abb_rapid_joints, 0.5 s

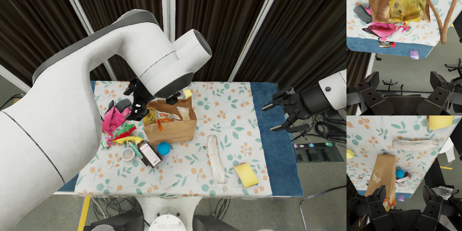R joints -112 49 100 -120 -9 97 34, 438 -339 337, -13 63 -77, -98 -19 0, 63. L joints 3 7 -35 -108 34 81 -5, 460 132 350, -14 68 -72, -98 -20 -1, 85. Camera 189 -44 900, 40 4 -92, 5 -100 -2
T_ROB_R: MoveAbsJ [-111.6,48.8,100.4,-119.8,-9.0,96.8,34.3], vmax, fine, tool0;
T_ROB_R: g_MoveTo 62.9;
T_ROB_L: MoveAbsJ [2.9,6.7,-35.2,-107.9,33.6,80.6,-4.6], vmax, fine, tool0;
T_ROB_L: g_MoveTo 85.0;

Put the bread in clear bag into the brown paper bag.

T_ROB_L: MoveAbsJ [7.1,-3.3,-31.9,-117.5,30.8,88.0,2.9], vmax, fine, tool0;
T_ROB_L: g_MoveTo 84.9;
